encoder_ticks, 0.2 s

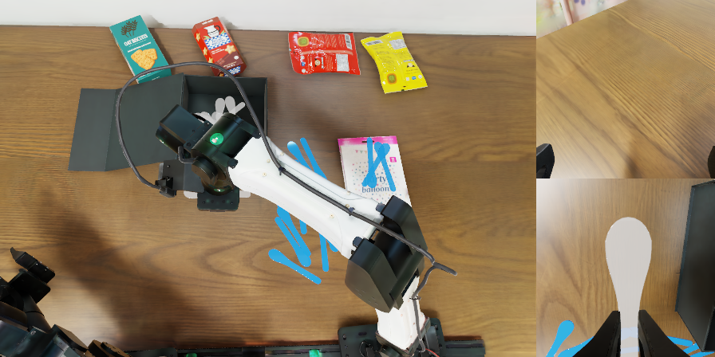R joints 47 117 105 -72 0 -37, 290 55 143, 8 7 -99, 99 -10 7, 11. L joints 49 29 12 -11 8 3, 181 430 141, 67 59 -46, 66 -75 0, 90. Camera 31 45 924, 33 -10 -94, -11 -99 7
2588,3384,3244,1230,2051,1630,11,2611,2377,2179,1928,2144,2082,90

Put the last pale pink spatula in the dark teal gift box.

2535,3448,3302,1248,2057,1639,0,2611,2377,2179,1928,2144,2082,90
